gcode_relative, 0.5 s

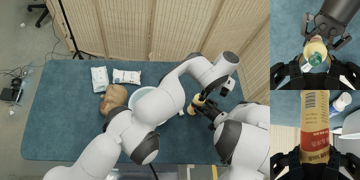R 527 -308 138, 75 56 -36, -60 80 0, 52. L 527 -310 223, 0 1 -100, -89 45 0, 52. Camera 42 32 1122, 47 3 -88, 8 -100 1

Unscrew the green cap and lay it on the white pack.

T1 G91 G1 X0.3 Y-0.3 Z-0.2 A0.0 B0.0 C0.0 S12.0
T2 G91 G1 X-0.2 Y-0.1 Z1.6 A0.0 B0.3 C-0.4 S0.0
